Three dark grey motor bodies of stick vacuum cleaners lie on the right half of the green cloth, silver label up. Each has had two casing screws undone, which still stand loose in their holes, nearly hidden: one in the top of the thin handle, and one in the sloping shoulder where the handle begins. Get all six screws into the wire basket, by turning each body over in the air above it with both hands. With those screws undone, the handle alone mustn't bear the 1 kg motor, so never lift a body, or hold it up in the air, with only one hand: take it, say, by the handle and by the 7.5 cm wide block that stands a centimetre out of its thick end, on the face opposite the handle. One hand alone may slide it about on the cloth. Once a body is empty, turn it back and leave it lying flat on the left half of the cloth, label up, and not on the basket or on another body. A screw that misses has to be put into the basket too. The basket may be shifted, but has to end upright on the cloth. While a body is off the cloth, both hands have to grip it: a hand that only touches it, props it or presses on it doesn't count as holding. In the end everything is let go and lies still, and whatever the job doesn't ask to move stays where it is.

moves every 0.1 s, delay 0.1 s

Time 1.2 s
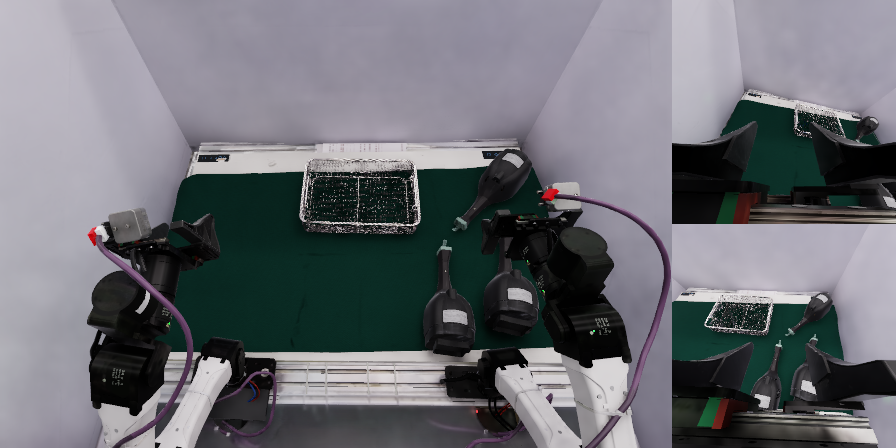C557 R576661348495529595600503504086 L429640337496497600597476504086

R495532517484502503500
R494535517483502503500
R494537517482502502500
R494532514484502502500
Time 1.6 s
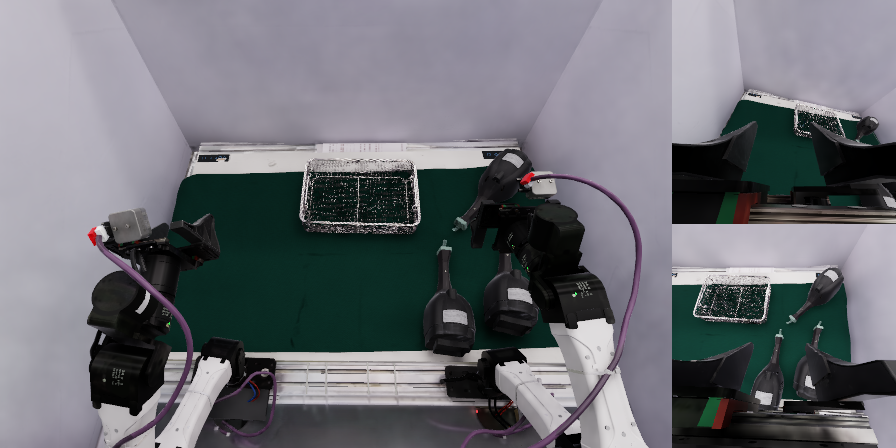C557 R575672354497546589600504502086 L429640337496497600597476504086

R494533514484503502500
R493533514484503502500
R493529513486503502500
R493529512485503502500
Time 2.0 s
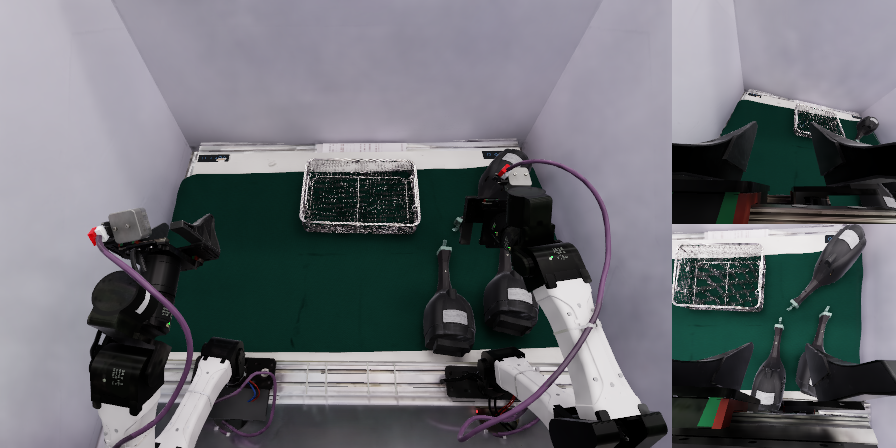C557 R573687360499565576600504498086 L429640337496497600597476504086

R492530513485504502500
R492526512486503502500
R491526513486503501500
R491524513487504501500
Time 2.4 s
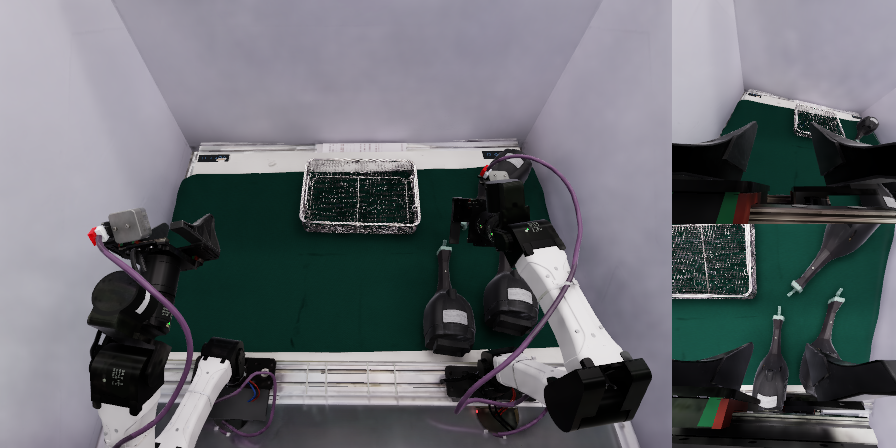C557 R572700362500578562600503495086 L429640337496497600597476504086

R491520513489504501500
R491525513488504501500
R491527512487504501500
R491526512487504501500
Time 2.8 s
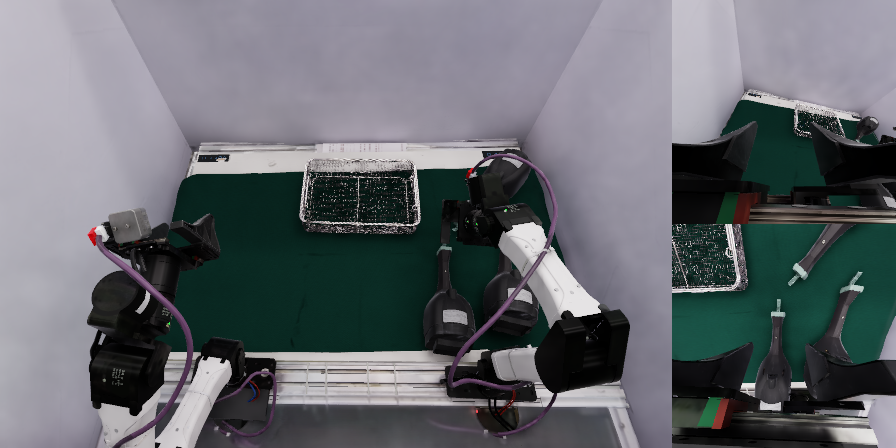C557 R570713366503589545600502491086 L429640337496497600597476504086

R490524511488503501500
R490519509490503501500
R490513508493503501500
R491509507494502502500
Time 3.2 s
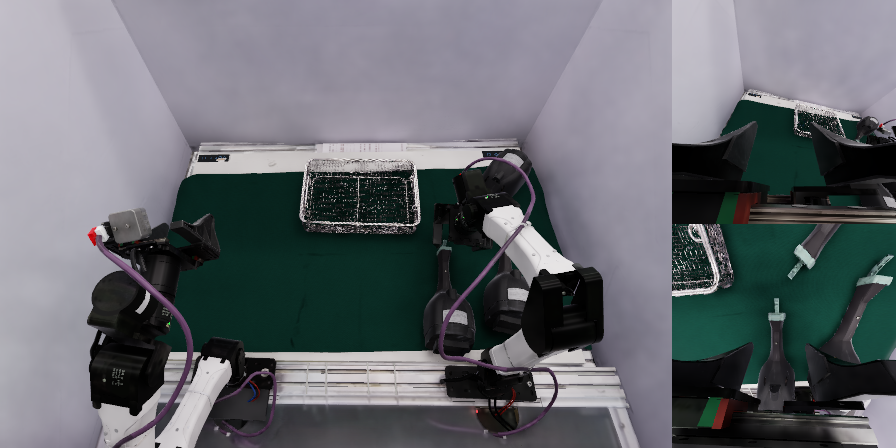C557 R569723367504594534599500488086 L429640337496497600597476504086

R492503505496502502500
R492501505497501502500
R493500504498501501500
R493500504498501501500
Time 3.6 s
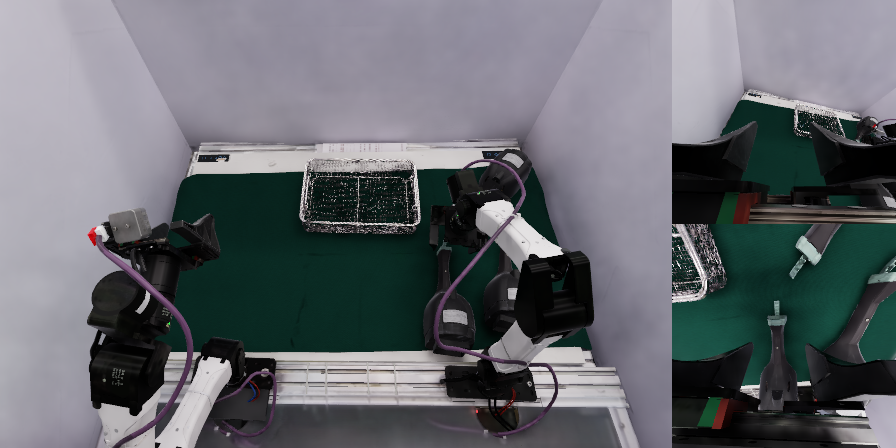C557 R568727368505596528599498487086 L429640337496497600597476504086

R493500504498501501500
R492500505498501502500
R491499505498501502500
R492498504
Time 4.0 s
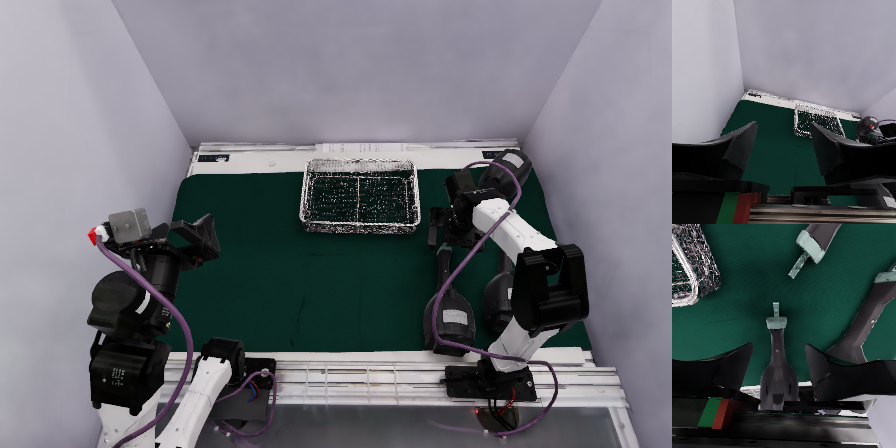C557 R568730368506597525599498486086 L429640337496497600597476504086

R492495504
R493492503
R493492503
R493492503
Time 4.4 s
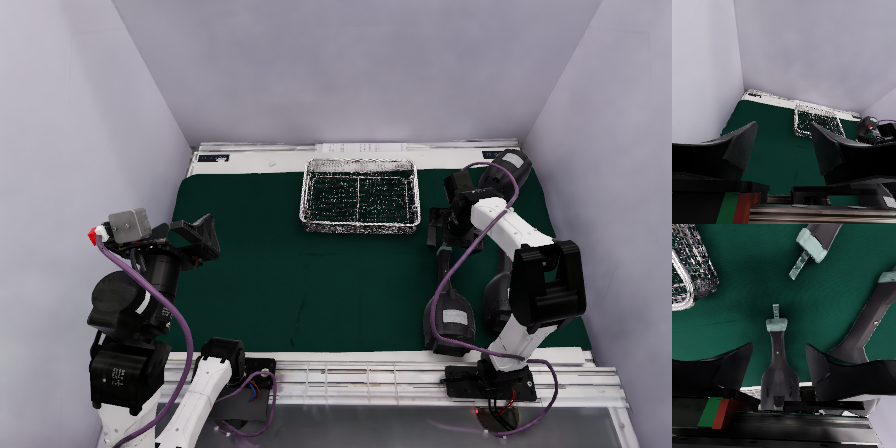C557 R568731368506597524599498485086 L429640337496497600597476504086

R493492503
R493492503
R496495501
R498498499
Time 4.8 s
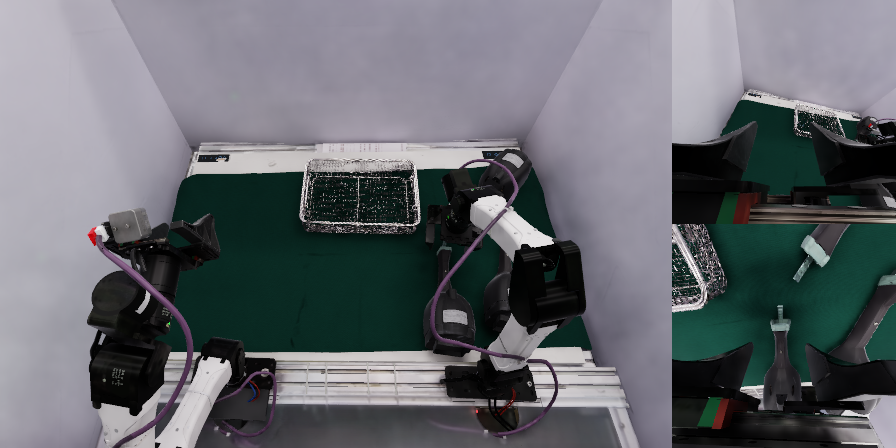C557 R566728370505597526599499485086 L429640337496497600597476504086

R500501498
hold
hold
hold
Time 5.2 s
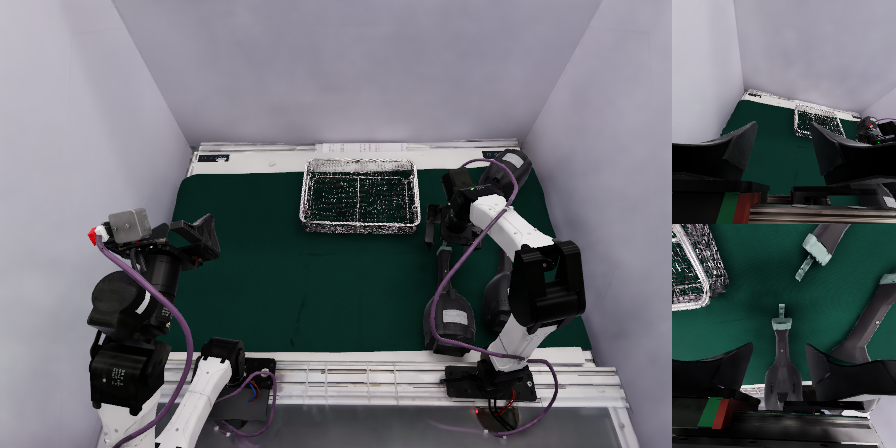C557 R566728369504597525599499485086 L429640337496497600597476504086

R502510502500499500475
R503519503500499500475
R503527504500499500483
R504531504
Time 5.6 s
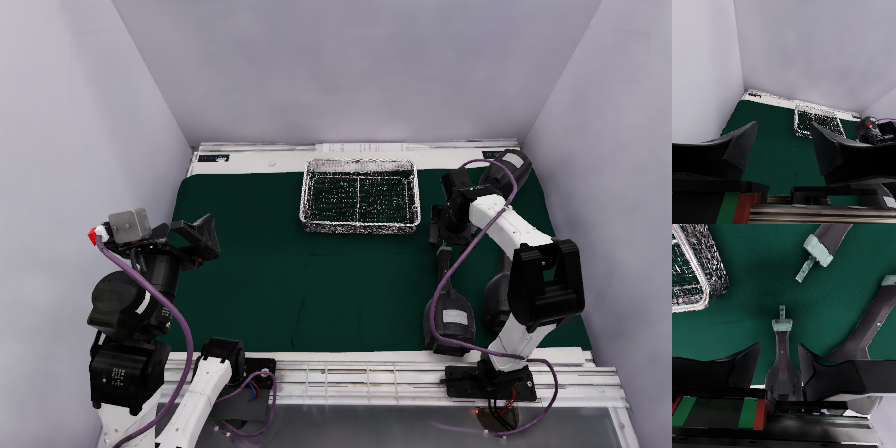C557 R566732370504597524599500485062 L429640337496497600597476504086

R505530502
R505521503
R505517503
R505515503
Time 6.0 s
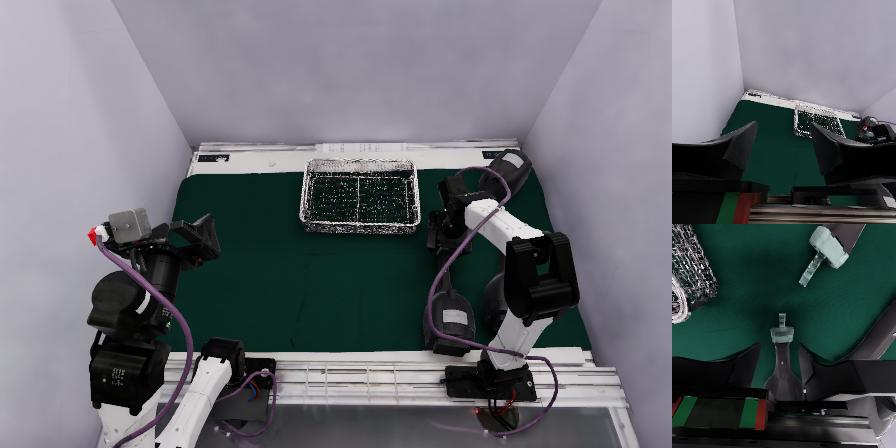C557 R566737371504597525599500485062 L429640337496497600597476504086

R505517501
R505519499
R505517498
R505515499
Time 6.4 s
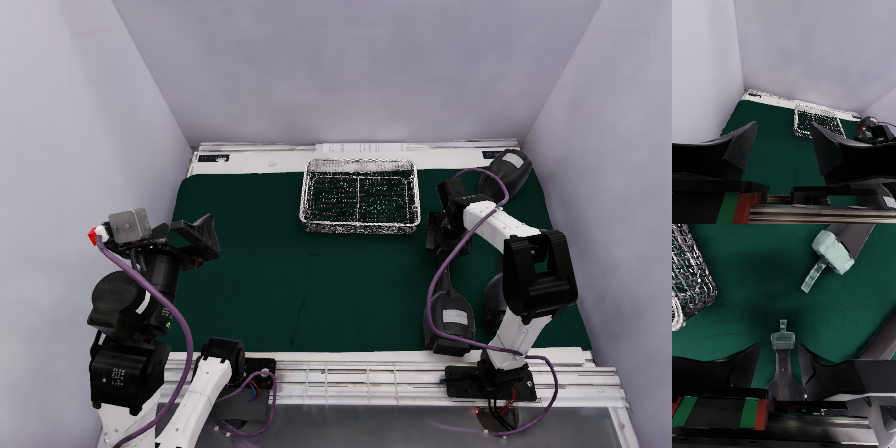C557 R566740371504597525599500485062 L429640337496497600597476504086

R505515499
R505513499
R505512497
R506509497
